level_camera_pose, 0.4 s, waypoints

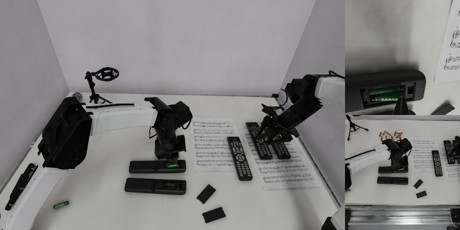R 322 535 502, -50 87 1, -87 -50 1, 44. L 20 623 477, 23 97 2, 97 -23 3, 0. Camera 670, 1 65 76, 100 -2 0
R581634376450587501413450501044 L505656369523597502597477503000

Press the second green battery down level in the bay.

R580634376450587501413450501044 L505656369524597501597476503000
